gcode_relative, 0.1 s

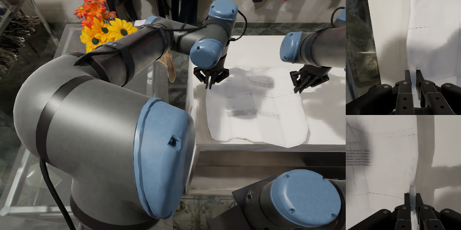R 324 -623 123, 0 0 -100, -42 -91 0, 9. L 465 -310 119, -1 0 -100, -42 -91 0, 9. Camera 19 -13 749, 49 -16 -85, -33 -94 -1

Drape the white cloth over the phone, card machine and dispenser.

T1 G91 G1 X2.3 Y16.4 Z14.2 A0.0 B0.0 C0.0 S0.0
T2 G91 G1 X1.9 Y15.3 Z14.4 A0.0 B0.0 C0.0 S0.1
